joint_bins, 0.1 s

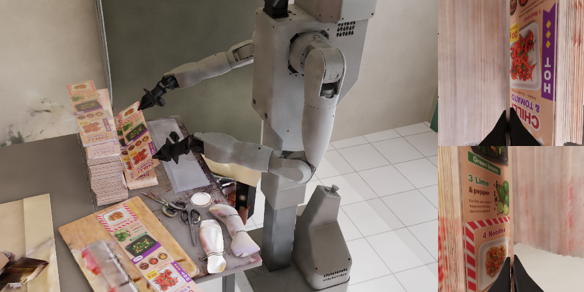R joints 18 -50 -7 81 36 31 11, 537 -559 115, 83 34 -44, 47 -2 88, 3. L joints 4 5 -40 -93 -74 19 25, 558 -140 112, 81 -40 -43, -47 2 -88, 3. Torso joints -147. Base. Head 3 57. Camera 854 1542 1321, -27 -78 -56, -94 33 0

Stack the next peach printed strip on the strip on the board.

129 128 127 129 128 128 126 0 128 128 128 128 128 128 128 0 128 128 128 128 128 128
